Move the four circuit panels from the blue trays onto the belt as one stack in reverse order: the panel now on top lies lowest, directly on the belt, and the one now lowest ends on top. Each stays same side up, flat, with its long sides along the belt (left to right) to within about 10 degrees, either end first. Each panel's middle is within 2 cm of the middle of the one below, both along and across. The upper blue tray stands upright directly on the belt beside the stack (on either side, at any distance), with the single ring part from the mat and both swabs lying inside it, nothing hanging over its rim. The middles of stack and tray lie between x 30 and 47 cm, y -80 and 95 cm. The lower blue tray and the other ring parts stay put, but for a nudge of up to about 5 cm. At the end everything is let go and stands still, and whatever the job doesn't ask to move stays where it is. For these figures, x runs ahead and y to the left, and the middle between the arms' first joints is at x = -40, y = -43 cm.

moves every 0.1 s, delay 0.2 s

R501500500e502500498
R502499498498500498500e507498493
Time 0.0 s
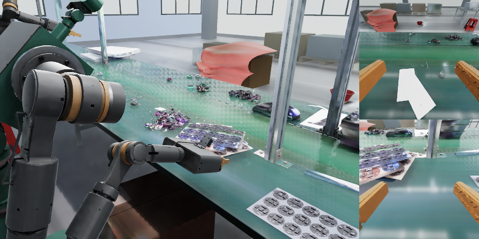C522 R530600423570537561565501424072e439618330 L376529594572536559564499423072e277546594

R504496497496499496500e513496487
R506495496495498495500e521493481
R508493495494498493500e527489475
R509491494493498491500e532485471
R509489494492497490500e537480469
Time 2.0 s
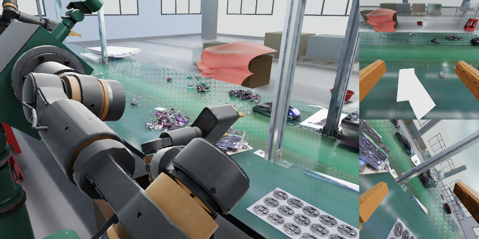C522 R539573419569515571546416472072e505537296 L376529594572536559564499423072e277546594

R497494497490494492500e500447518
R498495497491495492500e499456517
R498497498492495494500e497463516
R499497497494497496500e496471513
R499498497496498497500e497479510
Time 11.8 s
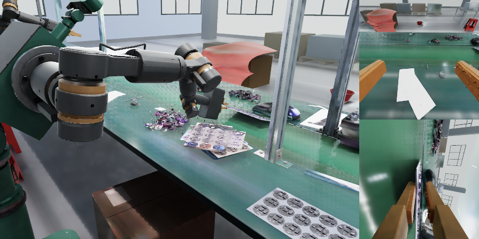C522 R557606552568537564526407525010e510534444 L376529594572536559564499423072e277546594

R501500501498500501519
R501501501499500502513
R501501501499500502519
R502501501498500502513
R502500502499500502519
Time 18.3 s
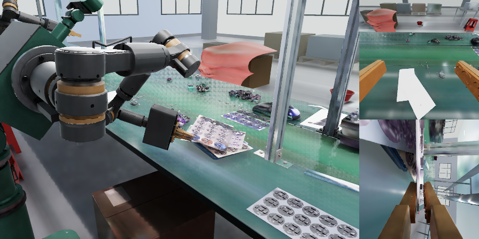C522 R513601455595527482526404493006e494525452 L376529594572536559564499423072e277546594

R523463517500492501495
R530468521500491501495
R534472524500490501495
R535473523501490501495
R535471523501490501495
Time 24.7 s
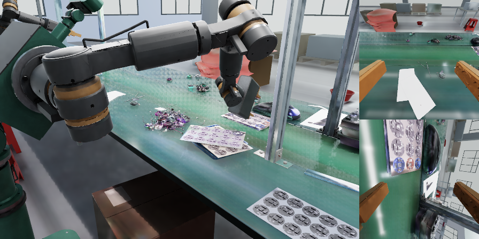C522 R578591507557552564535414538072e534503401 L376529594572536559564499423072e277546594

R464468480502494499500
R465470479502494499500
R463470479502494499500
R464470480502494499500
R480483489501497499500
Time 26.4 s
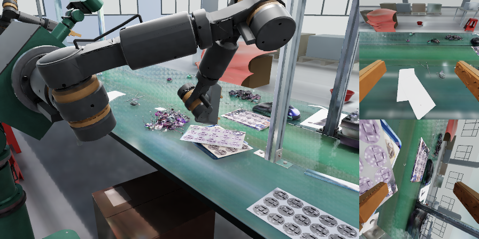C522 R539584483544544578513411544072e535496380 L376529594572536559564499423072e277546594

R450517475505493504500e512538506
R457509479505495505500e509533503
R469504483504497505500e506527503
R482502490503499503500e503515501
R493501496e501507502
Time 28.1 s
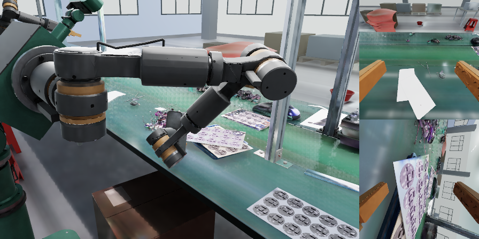C522 R508603469530537588511407535072e544526389 L376529594572536559564499423072e277546594

R504500512
R504500512
R502499506501500500460
R501498500503500499460
R501499498503500499460
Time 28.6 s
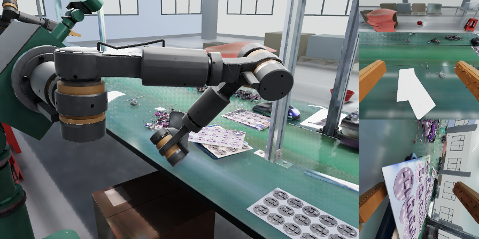C522 R510605474530537588511407535067e543527392 L376529594572536559564499423072e277546594

R501500497503500499460
R501499497503500499461
R501500497503500499472
R501499498503500499484
R501499498503500499494
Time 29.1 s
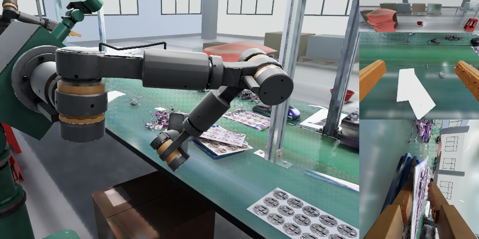C522 R510603474530530590509405529011e544529391 L376529594572536559564499423072e277546594

R500479498501500500495
R500459499500500500495
R507456511501502500495
R514461522500504500495
R518467529500506500495
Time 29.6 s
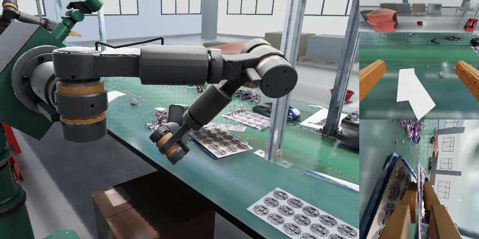C522 R511593474531528591509404527006e543522388 L376529594572536559564499423072e277546594

R520470534500507499495
R520472535500506499495
R520472535500506500495
R520472535500506500495
R520472535500506500495
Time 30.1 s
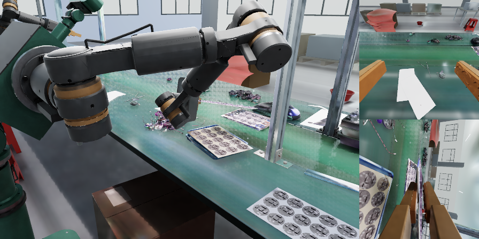C522 R522577490541530586513405527006e538506390 L376529594572536559564499423072e277546594

R520472535500507500495
R520472536500507499495
R511484521500503499495
R501495505
hold
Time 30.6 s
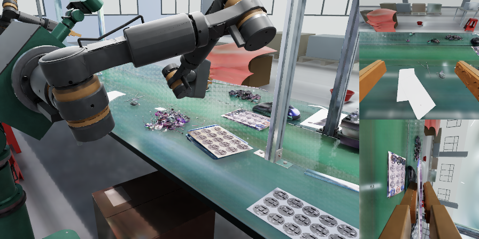C522 R532563508551530580516405525006e532496398 L376529594572536559564499423072e277546594

hold
hold
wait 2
R503502502e500502502
R509508509499502499495e500506509
R517516518498503499495e499512519
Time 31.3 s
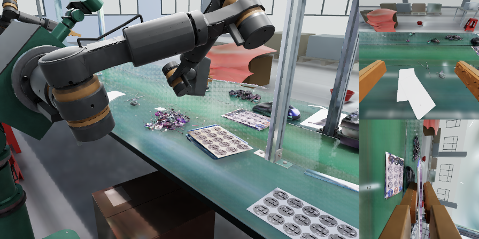C522 R532563509551530580516405525006e531496400 L376529594572536559564499423072e277546594

R522523525498504499495e498517526
R526527531498505498495e496523532
R526531536498505498495e494528536
R527532538498507498495e491531539
R524532539498507499495e488534539
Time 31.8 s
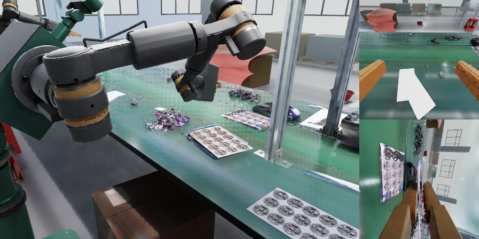C522 R544574521558531575515405527006e530505411 L376529594572536559564499423072e277546594

R520530539500506500495e486535537
R516530536501507501495e483536535
R512527534501507502495e481535533
R507523530502506502495e481532528
R504520524502505502495e482528523
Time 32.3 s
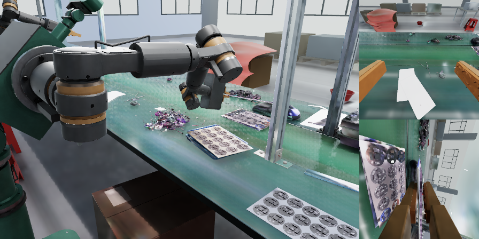C522 R557590541568532566519405526006e523522430 L376529594572536559564499423072e277546594

R504515518502505502495e484523517
R502511513502504502495e487517513
R500507508e493509507
R499502503e498503502
hold
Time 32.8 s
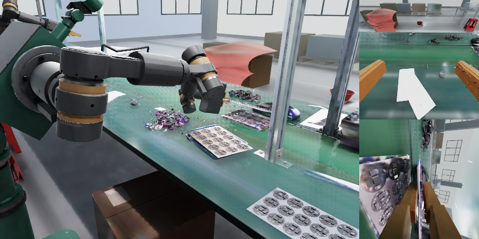C522 R559599552572532561524405521006e514535441 L376529594572536559564499423072e277546594

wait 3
R500506500
R500512500
R499514500
R499515500
R500509500
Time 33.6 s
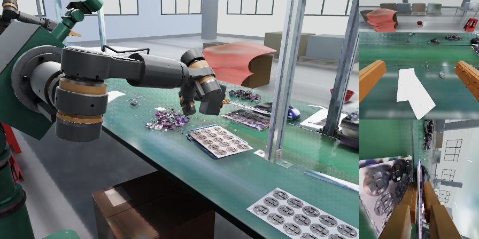C522 R559601552573532561524405521006e514538441 L376529594572536559564499423072e277546594

R501503500499500502514
R500502501498500503514
R501500501498500502522
R501499500498500502513
R501498501499500503518
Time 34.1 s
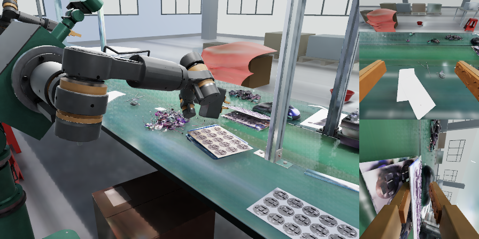C522 R559605552572535560526406523023e513540442 L376529594572536559564499423072e277546594

R502498502499500503513
R502499501498501502519
R502499501498500502514
R501499502498500503519
R502499502498500503513
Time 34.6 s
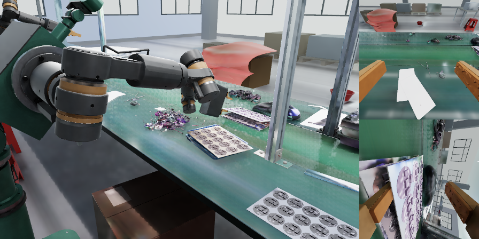C522 R560605553570540559530408526053e513538442 L376529594572536559564499423072e277546594

R487487489499500501505
R472476476e505457491
R476469470e506450486
R481464468500501500500
R487463463501502500500
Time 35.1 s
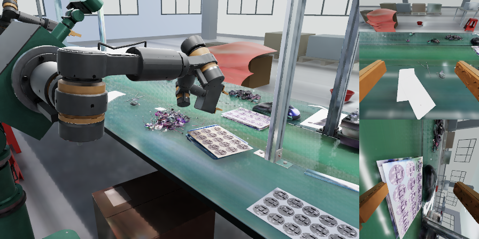C522 R553598547569544558533410529072e514526439 L376529594572536559564499423072e277546594

R491465459501502499500
R492467457501502499500
R493467457501502499500
R491468457500502500500
R492468457501503500500
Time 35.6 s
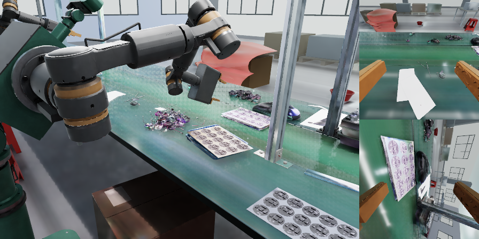C522 R547579525572542556533409526072e519504426 L376529594572536559564499423072e277546594

R492468458
R492468457500502499500
R497482476
R500496495
hold
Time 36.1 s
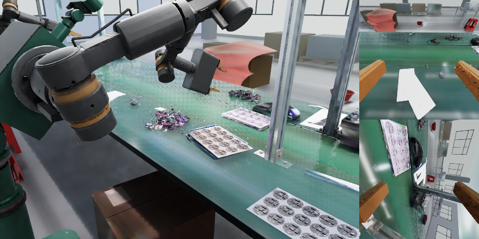C522 R543563503575541553533409525072e520488411 L376529594572536559564499423072e277546594

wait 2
R500506495e501502501
R503520481499503499500e505509503
R504538462497506497500e509518507
R501549447496506496500e511525509
R496553436497505496500e513531509
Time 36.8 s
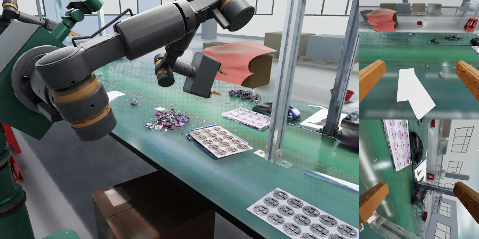C522 R544568496577540550532408524072e521490410 L376529594572536559564499423072e277546594

R490549430498503497500e514536508
R484542430499502499500e514538507
R480533434501501501500e512539507
R478524441502500502500e510537505
R480514452503501503500e508532503
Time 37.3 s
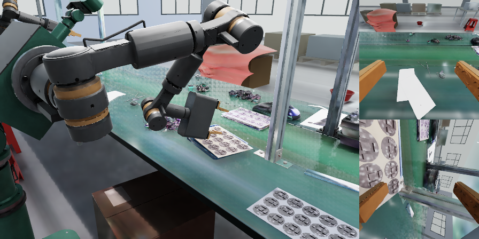C522 R539592461583535543528407523072e528507415 L376529594572536559564499423072e277546594

R483509465502501504500e505525502
R490505480501500503500e503514500
R496502492e501505500
hold
hold
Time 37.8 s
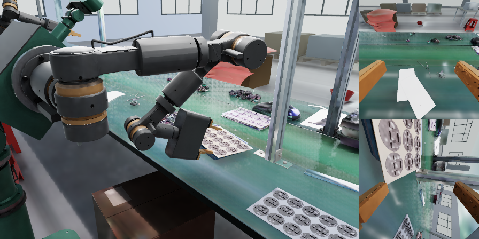C522 R531597442581537544532407518072e531520416 L376529594572536559564499423072e277546594

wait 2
R501506501
R503512502
R503513502
R502513501
R502514501
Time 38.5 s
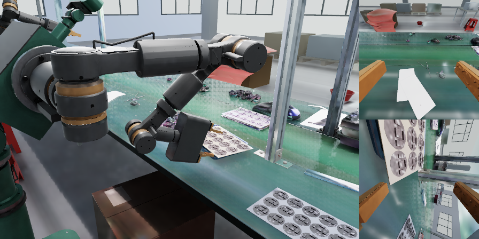C522 R532600442582537544533407518072e532523417 L376529594572536559564499423072e277546594

R502514501
R505508503
R509503505
R510500505
R510499506
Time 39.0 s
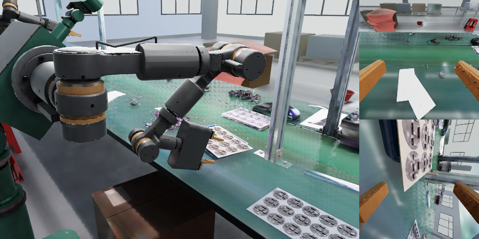C522 R534607443581538544533408519072e532527418 L376529594572536559564499423072e277546594

R510500506
R511499505
R505497503501499498460
R500495502502499497460
R498497501501500497460
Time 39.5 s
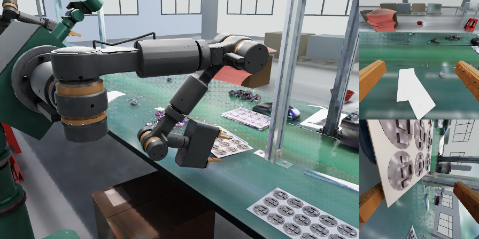C522 R539606446582537545532407518067e532522415 L376529594572536559564499423072e277546594

R497497501501500497460
R497496501502500498461
R498496500502500497472
R497496501502500497484
R497496501502500498495
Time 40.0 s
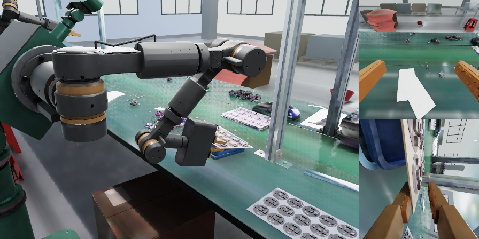C522 R538603447583530546526405515011e532524417 L376529594572536559564499423072e277546594

R500476502500500499495
R502455503500500500495
R514454517501499499495
R524463530501497499495
R528465535502497499495
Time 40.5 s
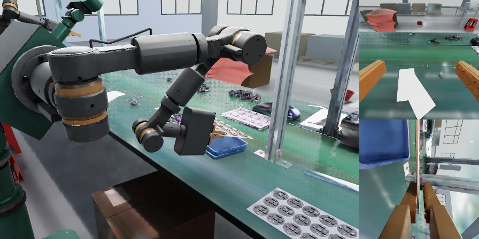C522 R538592449584529547524404516006e530515414 L376529594572536559564499423072e277546594

R529467535501497499495
R528469535501496500495
R530467535501497499495
R529468535501497499495
R528469535501497500495
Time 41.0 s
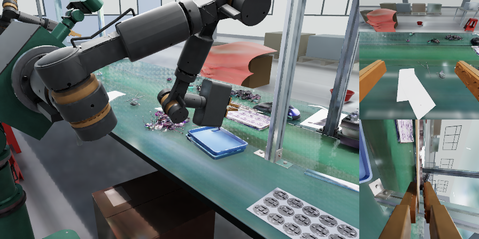C522 R553576468580529553523404517006e526491400 L376529594572536559564499423072e277546594

R517481519
R504494504
hold
hold
hold
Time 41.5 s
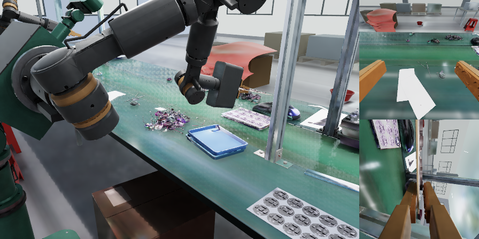C522 R562565479578528556522404517006e523484395 L376529594572536559564499423072e277546594

R503502502e501502502
R509508507e502506508
R517515513e502510515
R524522519501499500495e502514521
R529527523501498500495e502519526
R533530527499498499495e502523529
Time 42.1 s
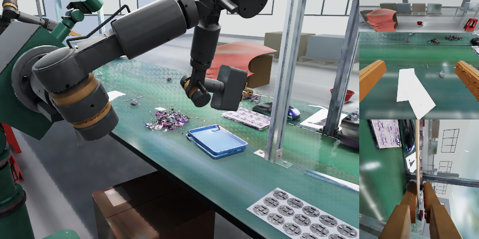C522 R567570483578528556523404516006e524487399 L376529594572536559564499423072e277546594

R533531530499497499495e501526531
R529531533500496500495e499528531
R526528534500496499495e498530530
R522526535500496499495e496530529
R518524533500496500495e495529526
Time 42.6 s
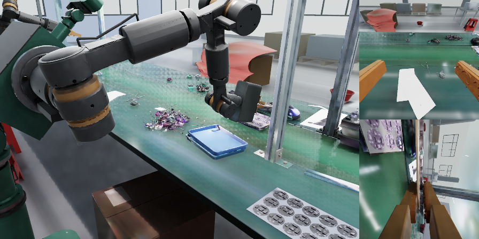C522 R583585497576528559522404517006e524498413 L376529594572536559564499423072e277546594

R511520530499496500495e495526522
R508514526500497499495e495522517
R504511520500498500495e496517513
R502507512e497510507
R501502505e499504503
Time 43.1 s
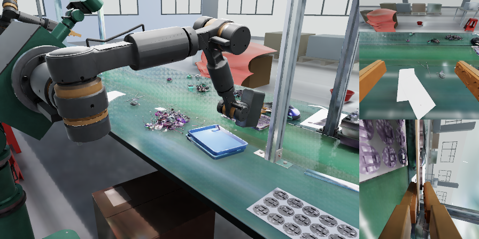C522 R591597515571528565520404519006e522513426 L376529594572536559564499423072e277546594

hold
hold
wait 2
R500506500
R500512500
R500514500
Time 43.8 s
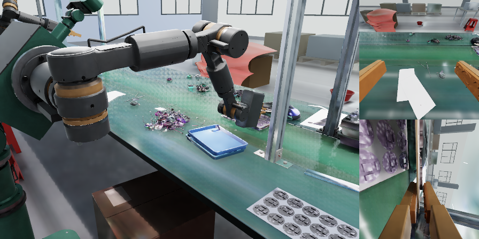C522 R592599517571528565520404519006e521516428 L376529594572536559564499423072e277546594

R500514499
R499508500
R500503500499499502514
R501501501497499503514
R501499501497500503522
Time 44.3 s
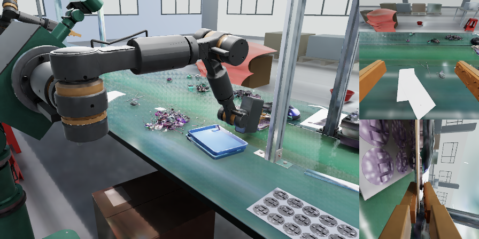C522 R591605517570529565521404520008e522520429 L376529594572536559564499423072e277546594

R501498501497500503513
R502497501497500503518
R502496502497500502513
R502497502497500502519
R502497502497500503514
